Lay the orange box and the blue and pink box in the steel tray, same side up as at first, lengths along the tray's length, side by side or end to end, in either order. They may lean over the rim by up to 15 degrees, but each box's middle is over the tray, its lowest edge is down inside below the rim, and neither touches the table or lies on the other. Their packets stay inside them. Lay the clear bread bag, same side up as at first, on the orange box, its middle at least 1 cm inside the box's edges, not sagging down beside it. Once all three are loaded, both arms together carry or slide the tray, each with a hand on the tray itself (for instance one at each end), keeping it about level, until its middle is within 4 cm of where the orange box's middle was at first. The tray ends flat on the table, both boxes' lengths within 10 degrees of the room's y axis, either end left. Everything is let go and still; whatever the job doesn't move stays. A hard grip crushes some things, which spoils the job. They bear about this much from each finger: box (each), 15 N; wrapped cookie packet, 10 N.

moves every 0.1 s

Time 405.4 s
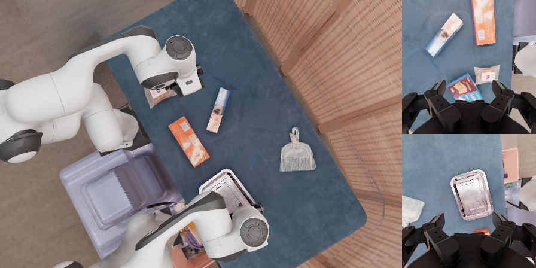C584 R537770208503600499407503462085e425688163 L485773326498600500409498459085e379687278

R496507509500503500460 L507507503500503500460
R492514518500506500460 L513513506500506500460
R490521526500507500460 L519520508500507500460
R491521526501507500460 L521519509500508500460
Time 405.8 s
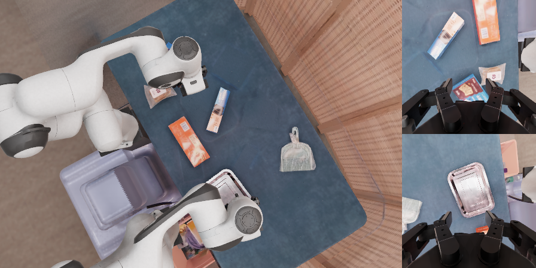C584 R533776216503600499405503470056e426687165 L490778328499600500406499467057e385684281

R491520526501508500460 L521518509500508500460
R490520526500508500460 L520518509499508500460
R489521527500508500460 L520519509499508500460
R490521526501508501469 L520518509500508500467
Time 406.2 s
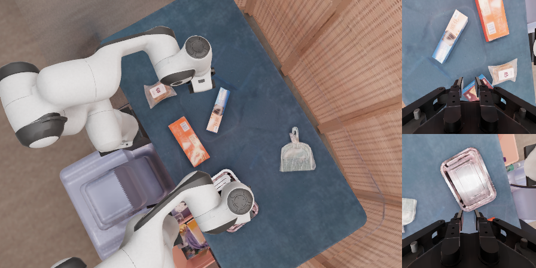C584 R529784226502600499402502482016e429685168 L498786331499600500402499479018e396681287

R490521526501508500479 L520518509500508500477
R491521526500508500490 L520519509500508500487
R490521527500507500500 L520519510500508500500
R490520526500507501500 L521519509500508500500
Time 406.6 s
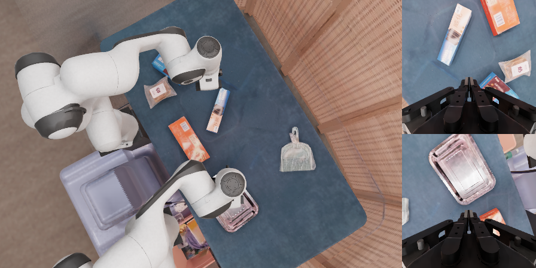C584 R524793237502600499400502493001e435683172 L506794335499600500400499491002e408679292

R490520526501508500500 L521519509500508500500
R490520527500508500499 L520519509499508500500
R490521527500508500499 L520519509499508499499
R490521527500508501499 L520519508499508499499
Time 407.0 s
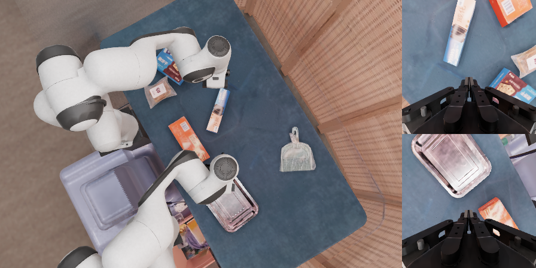C584 R519801247501600499400501505001e442681178 L514802339499600500400499503002e420680297

R491520527501508500499 L520519508500508500499
R490520527501508500499 L521519508500508500499
R490520527500508500499 L522519509500508500499
R491520526500508501499 L520520509499508500499
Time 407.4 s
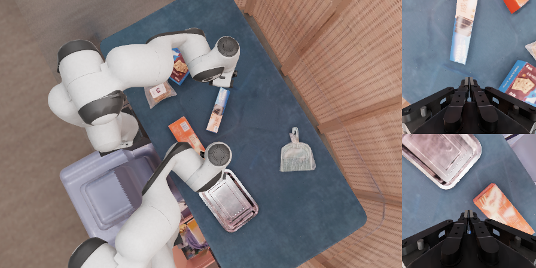C584 R515810258500600500401500517001e451680185 L522810342499600500401499515002e432683301

R492520526500507500499 L520519509499508500499
R492520526500507500499 L520518509500508499499
R495512516500505500499 L512511506500504500499
R497511513500504500499 L510513504500504500499
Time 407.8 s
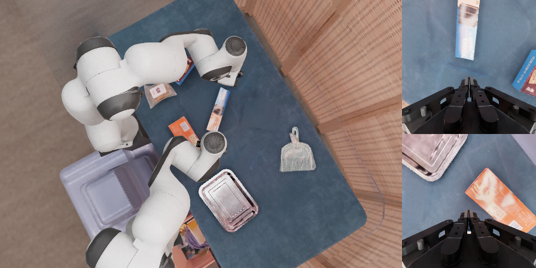C584 R511816267500600500403500526001e461681191 L529816345500600500403500524002e441687304

R497512512500504499499 L512513505500505500499
R493516516500504500499 L514517506500505500499
R498510510 L509512504
R503507504 L504508501
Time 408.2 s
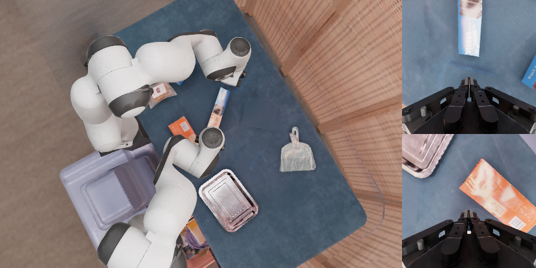C584 R510821271499600500405499530001e468682195 L533821347500600501404499529002e447690307

R501508503 L502507500499501500499
R498511504500501500499 L503511501
R499509504 L504511502500501499499
R501507503 L503508501
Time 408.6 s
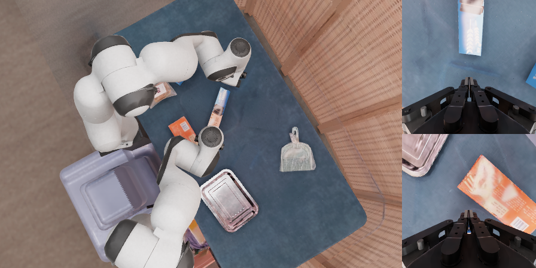C584 R509824272499600500405500531001e471683196 L534825347500600500405500531002e449691308

R501507502 L501507500500501500499
R500508502 L501508501
R500507503500501500499 L503508502
R500504503 L503505501
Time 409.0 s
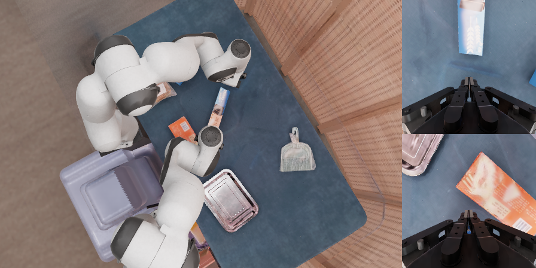C584 R509827272499600500405499532001e474684197 L534827347500600500405500531002e451692308

R501501502 L501502500
hold
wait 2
R500509501 L499510501499501500499
R498518502 L499519502
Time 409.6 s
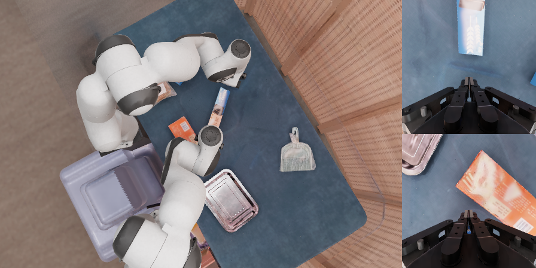C584 R509829273500600499405500532001e477685199 L534829347500600500405500532002e452693309

R498526507 L498526501
R500526510 L498526498
R506515518 L495514486
R508506524500501499499 L493505478
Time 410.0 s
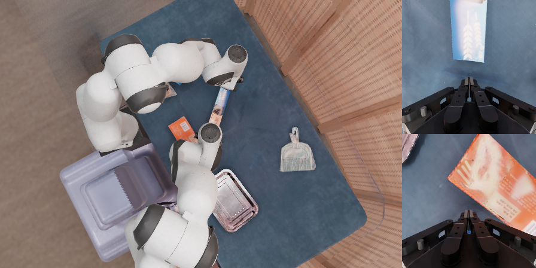C584 R509837278499600500405499532001e486689204 L532838344500600499405500532002e456696310

R509500524 L493499477
R506501517 L494498482
R504502510 L495500491
R504501507 L497500493
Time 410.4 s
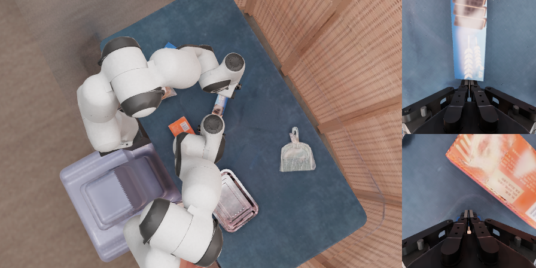C584 R512837284500600500405500532001e489692208 L530838338500600499405500532002e454694308

R502500505 L498499495
R501500505 L498500496
R501496505 L498496496
R501492505 L498492496
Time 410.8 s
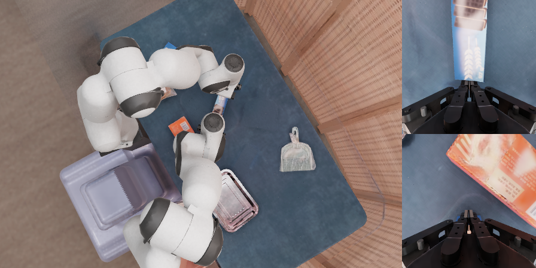C584 R512837285500600499405500532001e488691207 L530837338501600500405501532002e453693307

R501481505 L497481496
R501473505 L497475495
R501467504 L497469495
R500466504 L497469494
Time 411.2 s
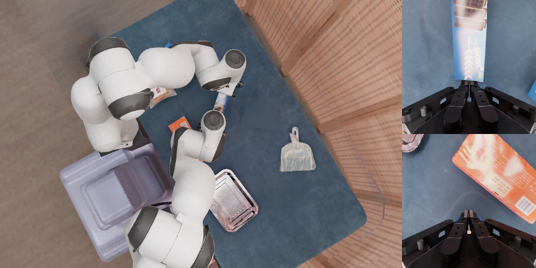C584 R512826285500600499405501533001e483688203 L530826338501600500405501532002e447689305

R500479504 L496482494
R500492504 L497495494
R500502504 L497505495
R502501505 L499503495
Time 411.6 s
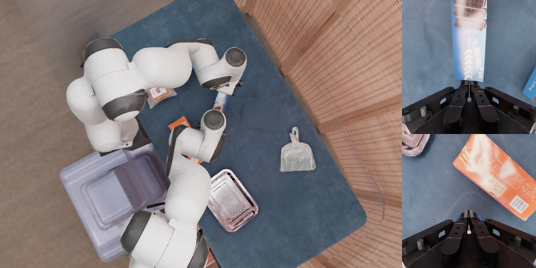C584 R511823284500600498405500533001e479686201 L530823338500600500405500532002e444688304

R502498505 L499500496
R502498505 L499500495
R502498505 L499500495
R502498505 L499500495
R506497495501497500499 L498499487500498501499
R510496485501494500499 L497498478500495501499
R514495475502493500499 L497497469500493501499
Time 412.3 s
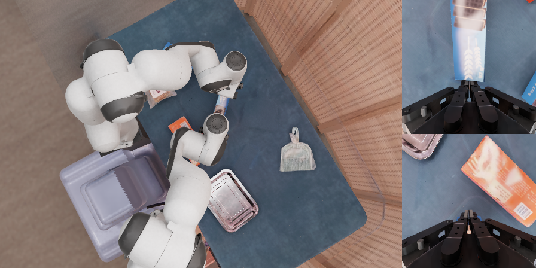C584 R514823279500600498404500527001e478685199 L530823333500600500404500528002e443687303

R513495474502492500499 L496496468500492500499
R513496475502492500499 L496498468500492500499
R513497475502492500499 L496499467500492500499
R514498475502492500499 L497500467499491501499
